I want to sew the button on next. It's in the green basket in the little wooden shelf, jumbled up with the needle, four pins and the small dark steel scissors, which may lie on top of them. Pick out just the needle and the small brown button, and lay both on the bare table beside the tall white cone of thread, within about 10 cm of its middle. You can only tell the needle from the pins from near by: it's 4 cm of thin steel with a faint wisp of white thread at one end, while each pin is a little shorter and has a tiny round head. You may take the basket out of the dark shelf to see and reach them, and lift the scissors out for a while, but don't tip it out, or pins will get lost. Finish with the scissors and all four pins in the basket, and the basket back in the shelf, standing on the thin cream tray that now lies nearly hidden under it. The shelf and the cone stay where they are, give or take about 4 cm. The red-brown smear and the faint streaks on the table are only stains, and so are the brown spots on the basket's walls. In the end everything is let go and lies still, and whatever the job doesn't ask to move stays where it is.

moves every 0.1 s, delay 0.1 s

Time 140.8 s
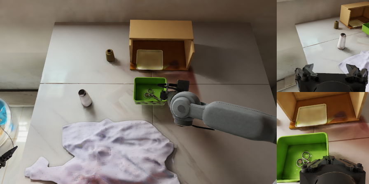C563 R526720361490582557599514498003e610627279 L383682295533558574591499460090e382649157

hold
hold
hold
R494500501500498499498 L507502504500501500460
R487501502500496499498 L513503509500502500460
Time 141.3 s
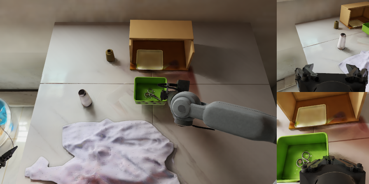C563 R526720361490582557599513498003e609627280 L383683295533558574592499460085e381649157

R474502504500493500498 L528506518501505499460e485484510
R465503506500490500498 L537508524501507499460e479480515
R460504506500488500498 L546514525500509500470
R457504507500488500498 L548513528501509500482
